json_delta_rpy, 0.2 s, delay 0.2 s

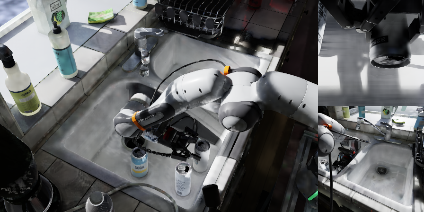R 403 83 -123, -100 -3 -8, 3 -100 3, 56. Camera 248 707 847, 31 -58 -75, -88 -47 0

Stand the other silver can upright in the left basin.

{"arm": {"position": {"x": 0.0, "y": 0.4, "z": -0.2}, "rotation": {"roll": -0.1, "pitch": 0.1, "yaw": 0.1}}}
